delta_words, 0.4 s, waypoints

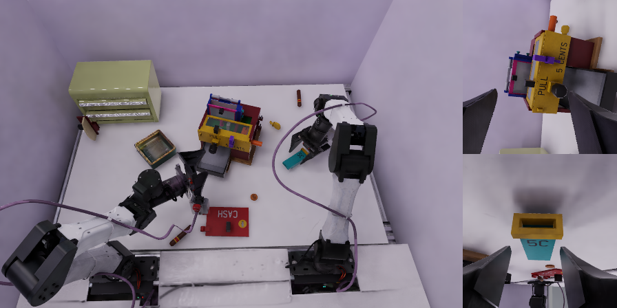R 261 924 544, -21 97 -13, 58 2 -81, 59. L -73 769 418, 86 9 50, 7 95 -30, 86. Camera 958, 1 86 51, 100 -1 0

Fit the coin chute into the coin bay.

R left 3 down 9 near 6 tipnear 1 cw 1 close 1 L right 0 open 1
